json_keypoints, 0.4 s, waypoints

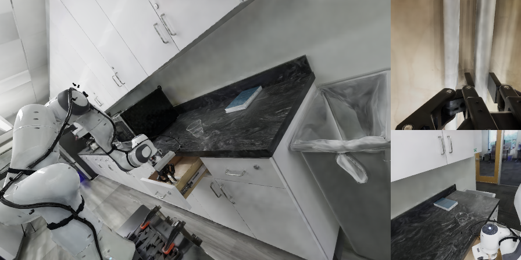R 414 334 -135, 0 0 -100, -100 -5 0, 25. Camera 120 -692 382, 50 81 -30, 62 -58 -53
{"arm": {"points": [413.6, 334.0, -14.8, 436.4, 335.1, -134.7, 391.8, 332.8, -134.9]}}

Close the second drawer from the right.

{"arm": {"points": [395.9, 334.8, 106.2, 416.5, 327.9, -13.8, 373.4, 337.9, -13.6]}}
